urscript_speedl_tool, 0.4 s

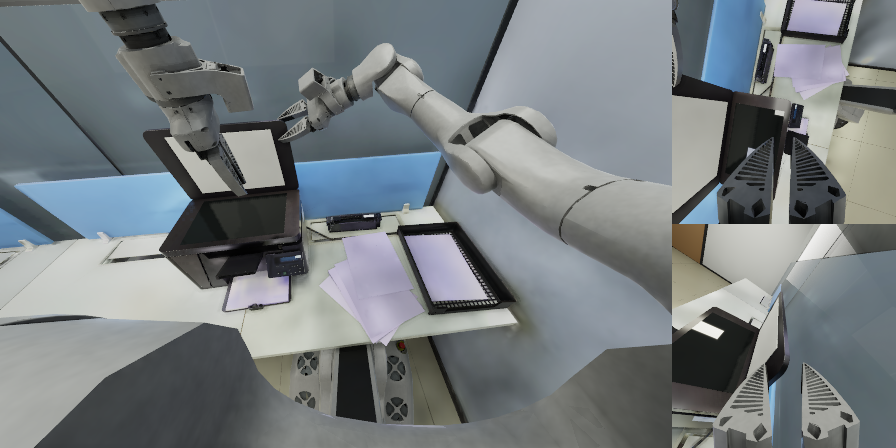R -177 219 660, -86 45 22, -10 -59 80, 62. L -223 237 370, 3 99 17, 31 15 -94, 30. Base. Head 3 45. Camera 687, -2 70 71, 100 3 0

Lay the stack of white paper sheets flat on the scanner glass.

speedl(in_tool([0.028, 0.013, -0.107, 0.04, 0.00, -0.03]), a=5) # right
rq_move(123) # right
speedl(in_tool([0.000, 0.000, 0.000, 0.00, 0.00, 0.00]), a=5) # left
rq_move(192) # left
set_base([0.000, 0.000, 0.000])
set_head([0.00, 0.00])
